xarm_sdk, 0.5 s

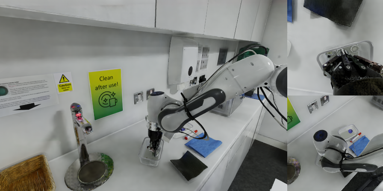R 594 237 18, 0 0 -100, -34 94 0, 6. Camera 165 658 555, 74 -59 -33, -62 -78 1
arm.set_servo_cartesian([594.1, 236.8, 17.8, 179.8, -0.2, -160.1])
arm.set_gripper_position(58)

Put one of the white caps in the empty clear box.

arm.set_servo_cartesian([594.9, 220.6, 88.9, 179.8, -0.1, -162.0])
arm.set_gripper_position(2)
